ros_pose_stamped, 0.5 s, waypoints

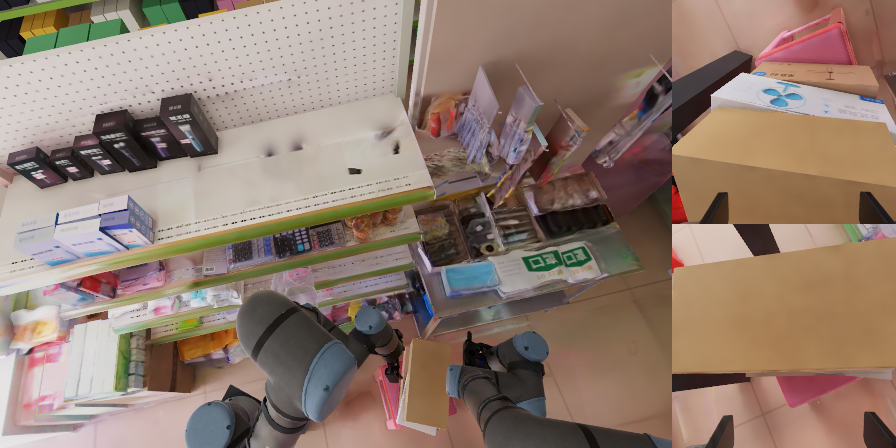R 406 -240 -416, -26 23 -94, 95 24 -20, 88. L 353 -46 -416, -10 -39 -91, 95 24 -21, 88. Camera 190 -21 868, 37 26 -89, 43 -90 -9
right_pose: {position: {x: 0.4061, y: -0.2396, z: -0.4155}, orientation: {x: -0.614, y: -0.769, z: -0.010, w: 0.178}}
right_gripper: {position: 0.0876}
left_pose: {position: {x: 0.3531, y: -0.0457, z: -0.4162}, orientation: {x: 0.584, y: 0.785, z: -0.192, w: 0.078}}
left_gripper: {position: 0.0876}

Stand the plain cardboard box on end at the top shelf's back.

right_pose: {position: {x: 0.4026, y: -0.2311, z: -0.4685}, orientation: {x: -0.615, y: -0.768, z: -0.010, w: 0.178}}
left_pose: {position: {x: 0.3546, y: -0.0536, z: -0.4689}, orientation: {x: 0.584, y: 0.785, z: -0.192, w: 0.078}}
